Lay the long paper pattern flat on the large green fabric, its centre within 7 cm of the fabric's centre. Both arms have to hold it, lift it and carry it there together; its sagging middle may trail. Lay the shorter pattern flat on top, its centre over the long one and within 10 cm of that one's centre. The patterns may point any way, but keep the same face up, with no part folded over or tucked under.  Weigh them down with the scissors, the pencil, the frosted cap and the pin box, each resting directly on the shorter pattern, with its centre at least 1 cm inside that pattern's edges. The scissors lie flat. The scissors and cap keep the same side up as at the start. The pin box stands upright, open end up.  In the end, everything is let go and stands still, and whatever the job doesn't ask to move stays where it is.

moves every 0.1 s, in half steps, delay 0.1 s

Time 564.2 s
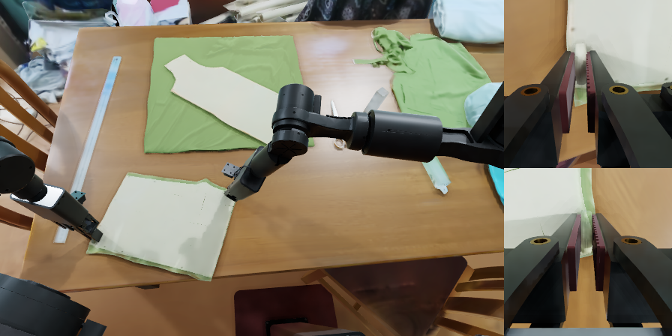C563 R492687324471595514545500589009e597587309 L410688293508599488596490475009e376616232

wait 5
R504492502 L502490504
R506482506 L505480508
R507476509 L505474512
R507474511 L505474514500502500500
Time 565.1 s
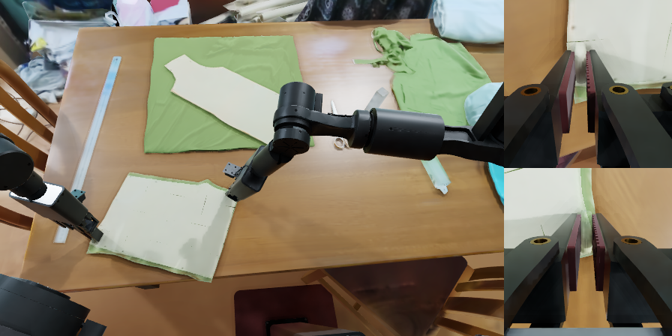C563 R493686324472595513545501589009e598587309 L410686294508599487596489475009e376615234

R505474512 L505474514
R505476512500502500500 L505474514
R507474511 L505474514
R507474511 L505474512
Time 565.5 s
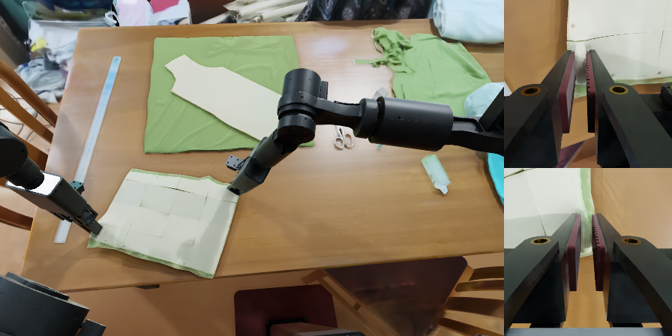C563 R494680326472595513546501589009e599584312 L412680297508599487596489475009e375614239

R507478515 L507476515500502500500
R509480517 L507480519
R511480517500502500500 L506480521502502500500
R511480517 L508480521
